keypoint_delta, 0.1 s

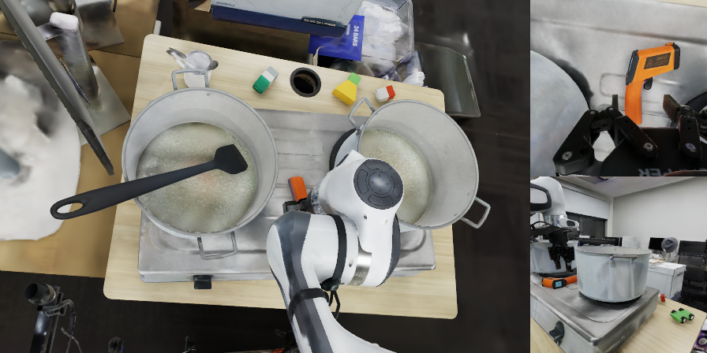R 286 797 152, 7 99 8, -99 8 -15, 65. Camera 983, 23 94 26, 97 -23 0

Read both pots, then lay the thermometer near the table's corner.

R501498504499502505490500503
